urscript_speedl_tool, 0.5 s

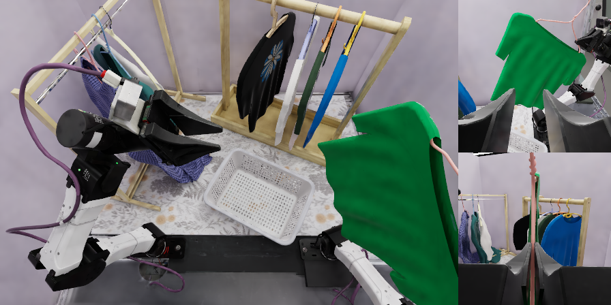R 383 420 20, -31 -57 76, 93 -1 37, 4. L -32 352 248, 95 -31 -6, -6 1 -100, 35. Camera 961, -1 85 52, 100 1 0

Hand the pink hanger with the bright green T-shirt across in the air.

speedl(in_tool([-0.048, -0.053, 0.088, 0.55, -0.32, 0.26]), a=5) # right
rq_move(255) # right
speedl(in_tool([0.000, 0.000, 0.000, 0.00, 0.00, 0.00]), a=5) # left
rq_move(160) # left
